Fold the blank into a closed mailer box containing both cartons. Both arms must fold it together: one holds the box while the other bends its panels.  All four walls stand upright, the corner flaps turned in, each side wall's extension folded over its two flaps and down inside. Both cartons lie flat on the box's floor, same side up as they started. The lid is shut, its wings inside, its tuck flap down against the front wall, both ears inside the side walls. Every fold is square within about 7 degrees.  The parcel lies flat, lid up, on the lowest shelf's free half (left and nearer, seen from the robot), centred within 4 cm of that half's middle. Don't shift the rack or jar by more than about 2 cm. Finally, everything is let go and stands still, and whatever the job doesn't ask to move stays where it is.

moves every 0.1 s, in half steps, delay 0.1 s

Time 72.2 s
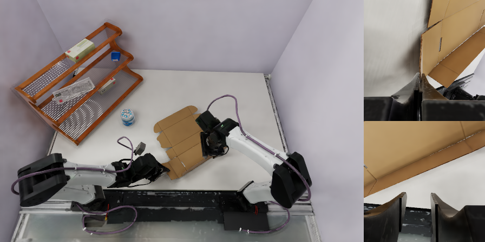C559 R542723337496598521600502508034 L497736326554567551557427537001

R502492513507560493500
R503492512507560493500
R504492514506560491500
R504492514506560491500
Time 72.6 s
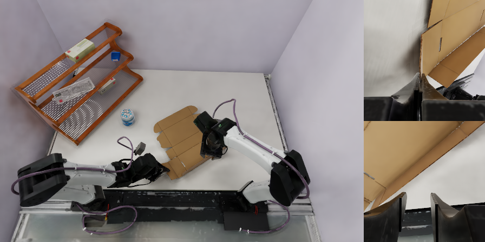C559 R541723336502598521598502481034 L497736326554567551557427537001

R504492514506560491500
R503492512508560490500
R505492511508558490500
R505494511508558490500
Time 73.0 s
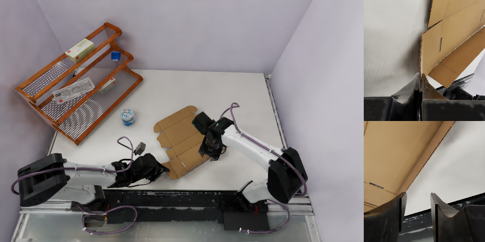C559 R540724336509598518589500455034 L497736326554567551557427537001

R508494512508558490500
R508494512507558488500
R507492510505558489500
R507492510505558489500
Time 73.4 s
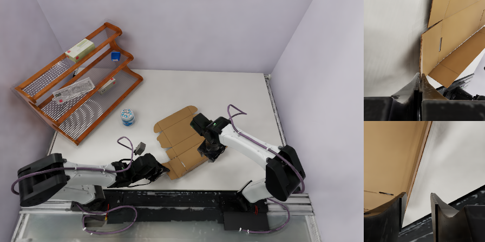C559 R540724336514598515574500433034 L497736326554567551557427537001

R508494509505558489500
R510492508505542489500
R510492508505526489500
R511490509505512489500
